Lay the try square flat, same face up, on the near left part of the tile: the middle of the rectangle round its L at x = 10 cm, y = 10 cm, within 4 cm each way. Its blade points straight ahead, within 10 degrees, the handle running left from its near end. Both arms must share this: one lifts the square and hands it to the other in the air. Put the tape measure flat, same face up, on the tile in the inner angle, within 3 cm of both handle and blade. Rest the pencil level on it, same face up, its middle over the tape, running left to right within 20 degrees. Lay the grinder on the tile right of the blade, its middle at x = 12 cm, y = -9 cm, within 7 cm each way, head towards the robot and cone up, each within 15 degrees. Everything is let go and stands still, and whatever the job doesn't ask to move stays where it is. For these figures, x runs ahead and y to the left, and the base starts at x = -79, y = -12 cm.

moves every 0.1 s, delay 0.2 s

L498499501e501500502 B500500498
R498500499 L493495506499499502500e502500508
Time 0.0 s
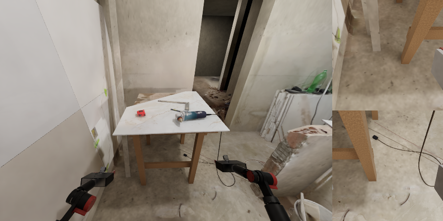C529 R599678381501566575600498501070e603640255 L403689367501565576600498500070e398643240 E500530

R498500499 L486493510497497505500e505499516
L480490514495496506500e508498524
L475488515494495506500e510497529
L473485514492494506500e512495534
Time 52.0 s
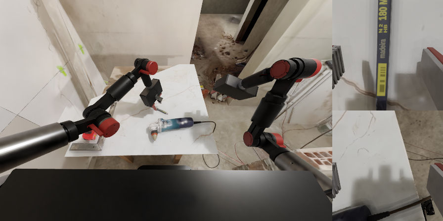C556 R572614354487586549593527477060e593613292 L490650361522597495454506412049e441586303 E500556

L500506500
L500505501
L500506501
L500505500500501500500
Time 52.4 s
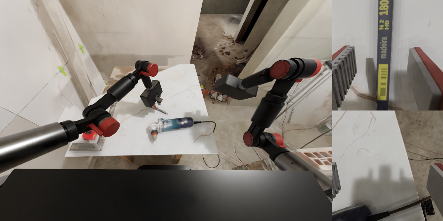C556 R572614354487586549593527477060e593613292 L489654362521598495454506412036e441586304 E500556

L500504500
L500504500
L500504500
L500504500
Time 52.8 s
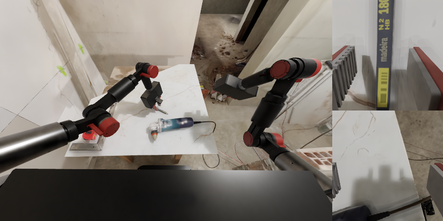C556 R572614354487586549593527477060e593613292 L489656362521598495453506412036e441586304 E500556

L500503500
L500503499e495502502
L500503500e494502502
L499504500
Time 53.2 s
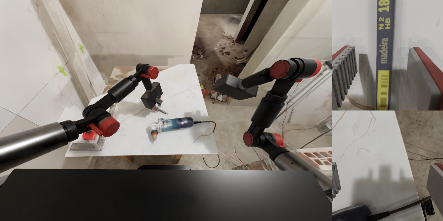C556 R572614354487586549593527477060e593613292 L490658362522598495453506412036e440586304 E500556

L500503500
L500504500
L500504500
L500504500
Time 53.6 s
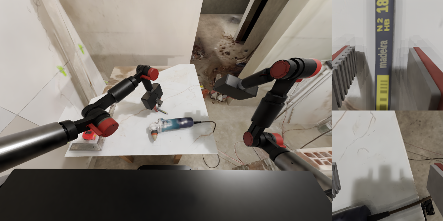C556 R572614354487586549593527477060e593613292 L490659362522597495453506412036e439586304 E500556

hold
hold
hold
hold
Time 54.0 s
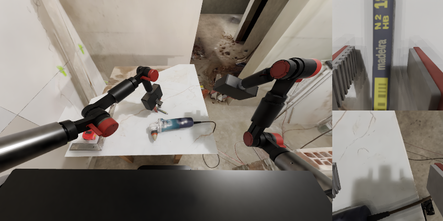C556 R572614354487586549593527477060e593613292 L490661362522598495453506412036e439586304 E500556

L500499499500500500464
L500499499500500500464
L500500500500500500475
L500499500500500500487
L500499500500500500488
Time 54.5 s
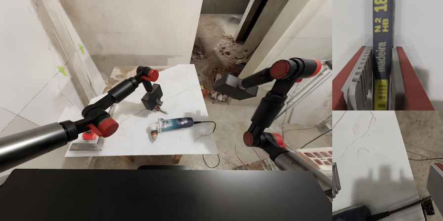C556 R572614354487586549593527477060e593613292 L490660362522597495453506412012e439586304 E500556

L500500500500500500488
L500499500500500500488
L500493500
L500488500
L500486500
L500486500
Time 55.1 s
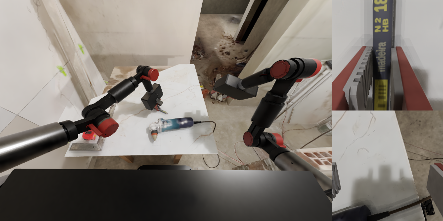C556 R572614354487586549593527477060e593613292 L490659362522597495452506412012e439586304 E500556

L500486500
L500486500
L500492501
hold
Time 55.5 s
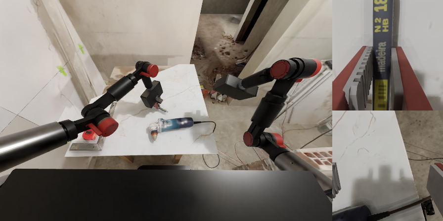C556 R572614354487586549593527477060e593613292 L490653362521598495452506412012e439586304 E500556

hold
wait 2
L499500499e499503499
L496500499499499499490e495506499
L491500498498497497490e491510499
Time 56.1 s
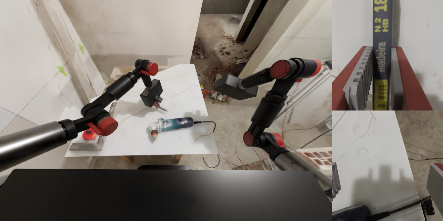C556 R572614354487586549593527477060e593613292 L490652362521598495452506412012e439586305 E500556

L485501497497495496490e486516498
L480502496495494495490e483518497
L473501495495493494490e479521496
L467500494496492494490e475526493
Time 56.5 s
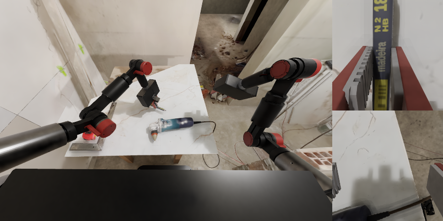C556 R572614354487586549593527477060e593613292 L485652362527596493457505410012e434591304 E500556

L460501492495491494490e473527491
L454500490496491495490e471527488
L448500487497490496490e468528485
L443500483498490497490e467527482
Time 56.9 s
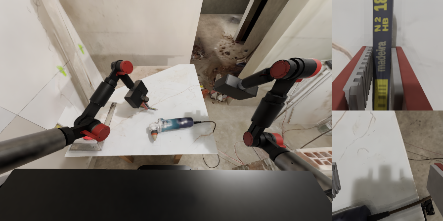C556 R572614354487586549593527477060e593613292 L470652359536593491469503405012e424601301 E500556

L439499479498491498490e466525480
L437498476499491500490e466523478
L436497472500492502490e466521476
L438496468501493503490e467519475
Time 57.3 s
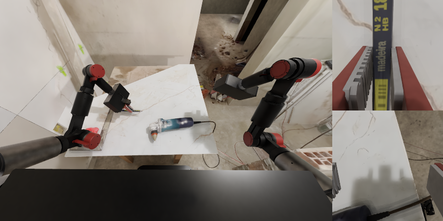C556 R572614354487586549593527477060e593613292 L444651352542591494484501401012e409613293 E500556

L440494466502493504490e468516473
L443494464501494506490e470513474
L448493463501495507490e472509476
L455492465502496507490e475507476
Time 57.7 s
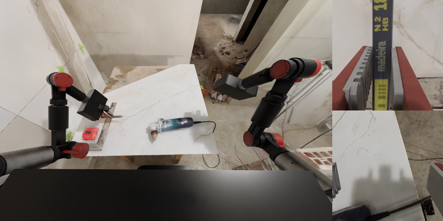C556 R571614354487586549593527477060e593613292 L417648338537593500495503400012e395621282 E500556

L461492468502497508490e478505479
L467493472502498507490e481503482
L475494476501498506490e485502485
L482495483500499505490e490501490
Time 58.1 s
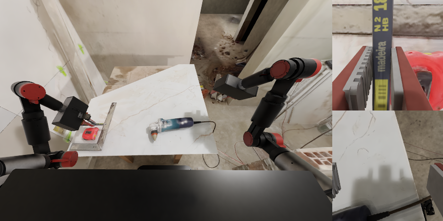C556 R571614354487586549593527477060e593613292 L398645324527596505500506400012e385624273 E500556

L490497491e494500495
L497499497e498500497
hold
hold
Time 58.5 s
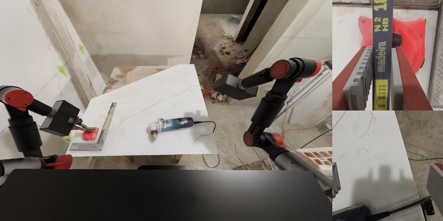C556 R571614354487586549593527477060e593613292 L392643318521597506501506400012e381624269 E500556

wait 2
L499502498
L499505497
L499506497
L500505498e491500489
L500505499e489499490
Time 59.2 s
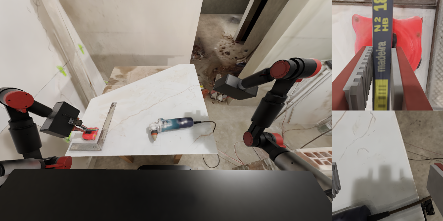C556 R571614354487586549593527477060e593613292 L392645316522597506501505400012e380625268 E500556

L499505499
L499504499
L500504499
L500504499
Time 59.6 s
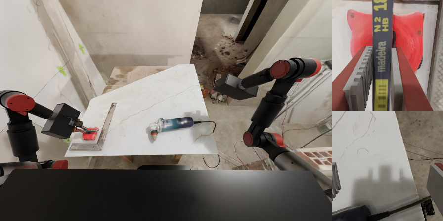C556 R571614354487586549593527477060e593613292 L391647316522597506502506400012e378625265 E500556

L500503500
L500504500e494499494
L500504500e494499493
L500504499
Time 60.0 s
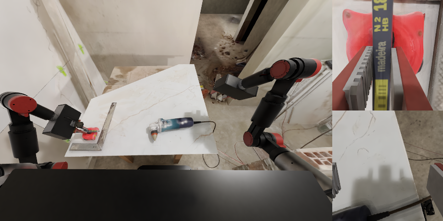C556 R571614354487586549593527477060e593613292 L391648316522597506502506400012e377626263 E500556

L500503500
L500503500
L500504500
L500503500
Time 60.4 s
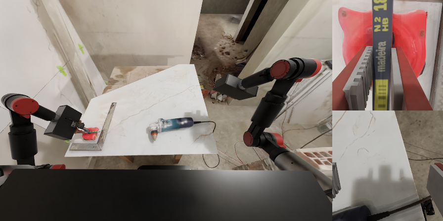C556 R571614354487586549593527477060e593613292 L391650316522597506502506400012e376626261 E500556

hold
hold
hold
hold
